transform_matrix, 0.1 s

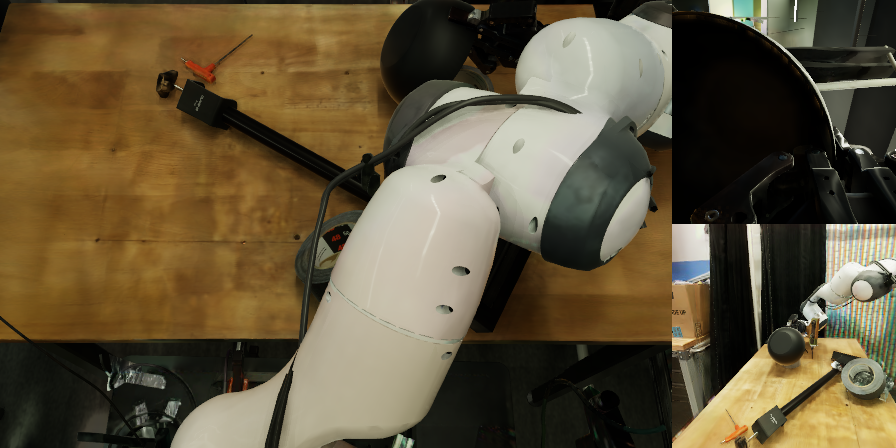R 593 -141 191, 15 96 25, -4 -24 97, 6. Camera 3 -22 817, 41 3 -91, 7 -100 0
matrix: -0.989 -0.035 0.146 0.593 0.150 -0.243 0.958 -0.141 0.001 0.969 0.245 0.191; gripper: 0.006

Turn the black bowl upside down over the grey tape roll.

matrix: -0.989 -0.040 0.143 0.596 0.149 -0.242 0.959 -0.141 -0.004 0.969 0.246 0.186; gripper: 0.000
